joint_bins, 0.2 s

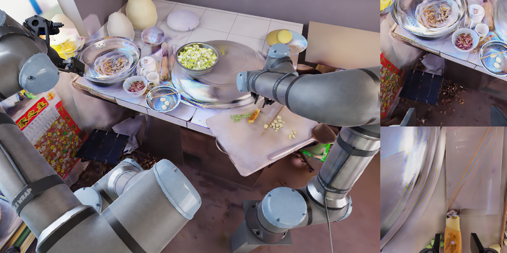R joints -81 -105 -113 -52 90 44, 535 -365 87, 0 0 -100, -59 -81 0, 40. L joints -44 -53 -110 -86 70 42, 372 376 435, 47 0 -88, 1 -100 0, 88. Camera -193 -28 940, 57 1 -82, 0 -100 -1

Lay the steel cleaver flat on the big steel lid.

128 125 127 133 128 127 116 128 128 128 128 128 128 255
